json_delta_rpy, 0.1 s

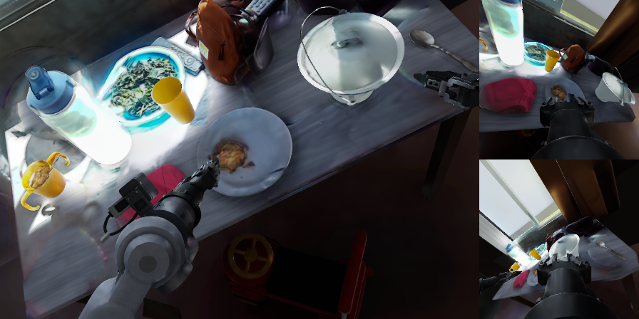R 491 -399 199, 88 32 -35, 9 -84 -54, 32. L 572 8 122, 67 -33 -66, -7 -92 40, 30. Camera 141 -97 844, 50 6 -87, -37 -89 -27

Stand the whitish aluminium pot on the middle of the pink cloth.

{"right": {"position": {"x": 5.9, "y": -4.9, "z": -0.8}, "rotation": {"roll": 1.9, "pitch": 0.6, "yaw": -0.5}, "grip": 0.34}, "left": {"position": {"x": 0.1, "y": -12.6, "z": 3.8}, "rotation": {"roll": -2.2, "pitch": 0.4, "yaw": -0.8}, "grip": 0.34}}
